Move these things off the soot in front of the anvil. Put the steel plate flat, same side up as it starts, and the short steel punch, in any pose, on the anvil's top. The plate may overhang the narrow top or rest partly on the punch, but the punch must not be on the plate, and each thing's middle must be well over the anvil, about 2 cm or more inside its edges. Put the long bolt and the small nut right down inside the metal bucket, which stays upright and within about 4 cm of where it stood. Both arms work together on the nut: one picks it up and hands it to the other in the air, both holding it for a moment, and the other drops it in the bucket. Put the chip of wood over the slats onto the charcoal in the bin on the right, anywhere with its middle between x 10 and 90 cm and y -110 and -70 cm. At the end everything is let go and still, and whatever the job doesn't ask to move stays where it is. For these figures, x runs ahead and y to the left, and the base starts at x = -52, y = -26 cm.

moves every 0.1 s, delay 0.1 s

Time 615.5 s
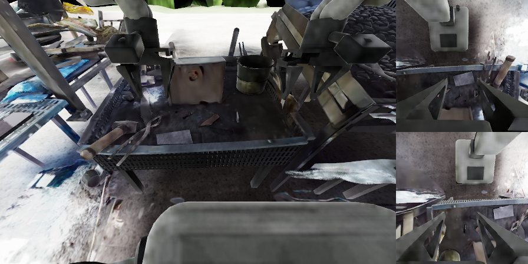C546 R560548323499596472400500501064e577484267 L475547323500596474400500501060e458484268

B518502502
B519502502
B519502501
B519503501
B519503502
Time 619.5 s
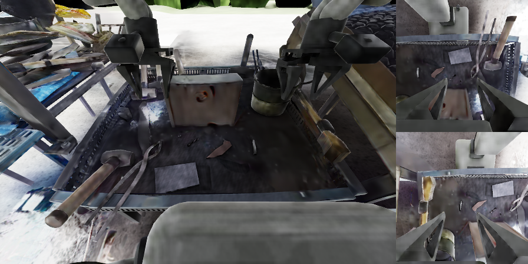C547 R561550320500596472400500500064e579485265 L476548320500596474400500500060e459485264

B518503502
B518502502
B518502502
B519502502
B519502502
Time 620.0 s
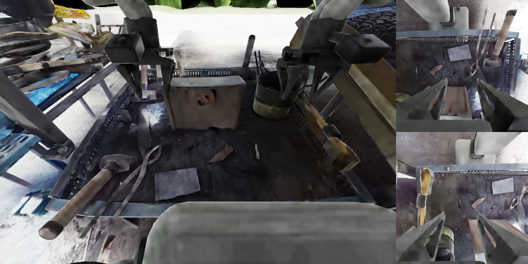C546 R559547323499596472400500500064e577483268 L475546323500596474400500500060e457483268

B519502501
B519502501
B519502502
B519503502
B519503502
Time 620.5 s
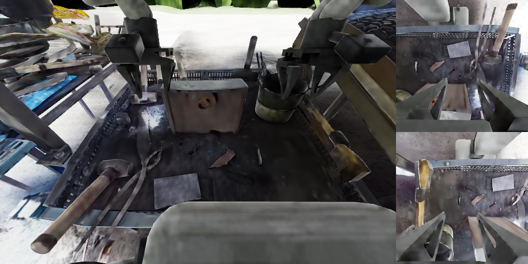C547 R559549320499596472400500501064e577485264 L475548321500596474400500501060e457485265

B514502501
B509502501
hold
hold
hold
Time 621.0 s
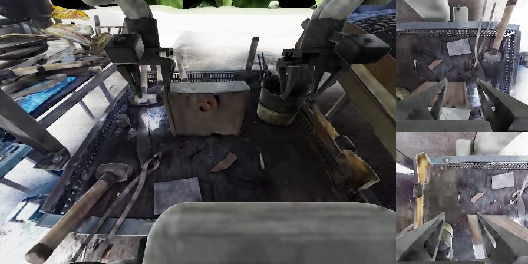C547 R560544318499596472400500502064e577480263 L475543320500596474400500502060e458480265

hold
B505499500
B509497499
B513495499
B515494499
B512495500
B508497500
hold
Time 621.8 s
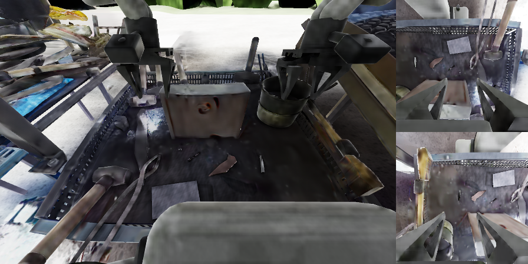C547 R559550319499596472400500502064e576486263 L475549321500596474400500502060e457486265

hold
hold
hold
R494513500501506499500
R488527500502511499500
R486527500502511499500
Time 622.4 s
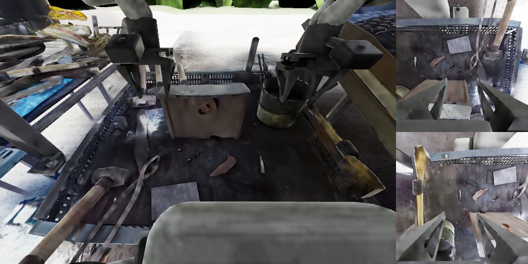C547 R558556319499596473400502510064e577486263 L475549320500596474400500502060e457486265

R485526499502511500500e517503495
R487529500502513499500e519504495
R488527498501511501500
R489529499502512500500
R487530501503514499500
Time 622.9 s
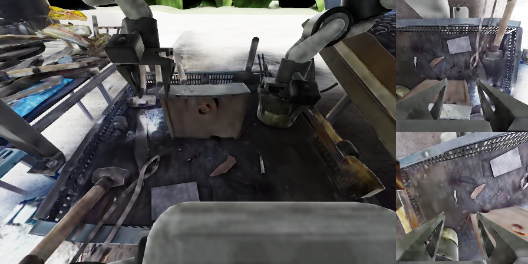C547 R550570319494597477405501530064e581487261 L475549320500596474400500502060e457486265

R488527499502511499500e508504502
R487526500502510499500e510505504
R486530500502513500500
R490529499501511499500
R488529499502510499500
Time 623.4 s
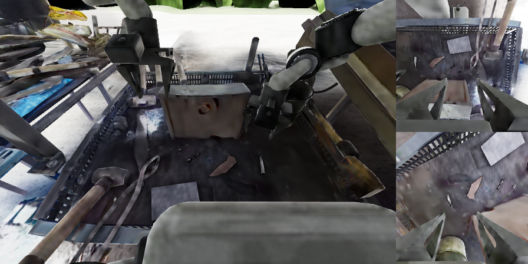C547 R545584319492598482413502550064e583489263 L475549320500596474400500502060e457486265

R485531500503512499500e504507513
R486529497501511499500e507509513
R486528499501510500500
R487531502502511500500
R485529499501509500500
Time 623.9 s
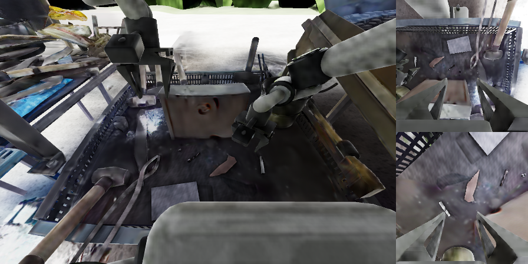C547 R538598320490599489425500566064e583493270 L475549320500596474400500502060e457486265

R485532495500508500500
R486531498501509500500e501517522
R487530497501508500500e503519522
R491518497500504501500
R494514500501502500500
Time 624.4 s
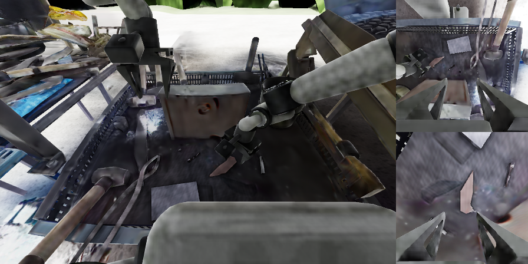C547 R533613318489599489435501576064e582499279 L475549320500596474400500502060e457486265

R492514502502502500500
R492515501
R494512501500502500500e504512510
R496509503e506511508
R497508501501502501500
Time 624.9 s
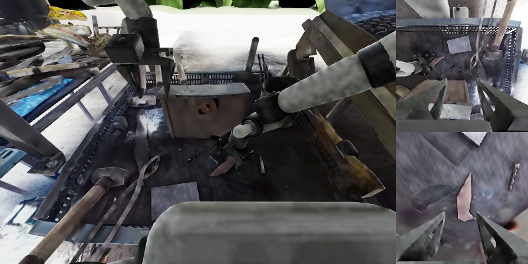C547 R529619319489599491437500578064e581503284 L475549320500596474400500502060e457486265

R498507500
R497506501
R497506501501501500500
R497506502
R498503503
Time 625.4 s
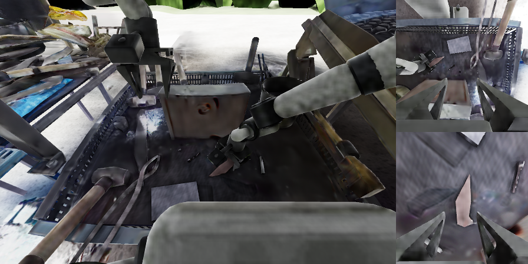C547 R529622318489599490439501579064e581506286 L475549320500596474400500502060e457486265

R499500503
R500499503e504502500
R500499503e504502500
R500499502
hold
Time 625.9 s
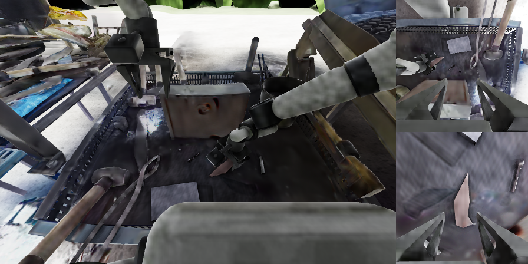C547 R528623319488599491439500579064e582507287 L475549320500596474400500502060e457486265

hold
hold
hold
hold
hold
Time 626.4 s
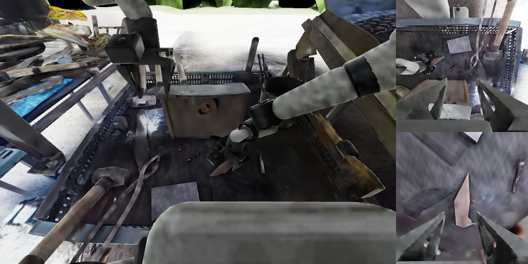C547 R529623319489599492439500579064e582508287 L475549320500596474400500502060e457486265

R499501500
R498504499501501500500
R497506498
R496506497500501500500
R496506497
R497506498501501500500
R498506499
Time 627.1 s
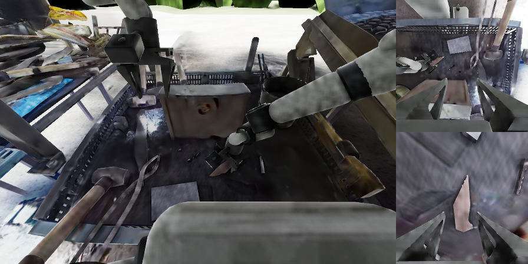C547 R527626318489599494440499580064e582510289 L475549320500596474400500502060e457486265

R498506499e503508504
R499508498e504509504
R499508498
R501507499
R501507501
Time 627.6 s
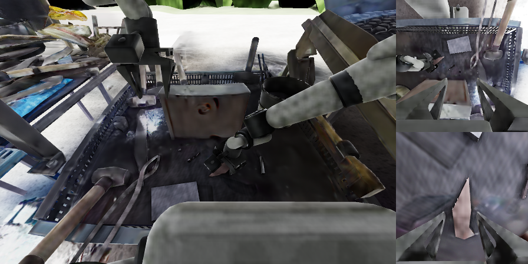C547 R527629317488599493441499580064e582513290 L475549320500596474400500502060e457486265

R501507503
R500500500
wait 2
R501499501
R501498500
R501497500
R501498499
